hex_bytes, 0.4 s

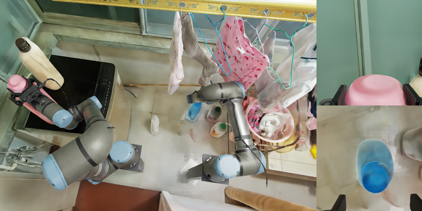R 396 1704 743, 0 100 -1, 89 0 -45, 87. L -671 815 439, -81 -7 58, 58 5 81, 77. Camera 2103, 0 93 37, 100 0 0

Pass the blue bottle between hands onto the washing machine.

8008008008008008000007D0802802800800800947
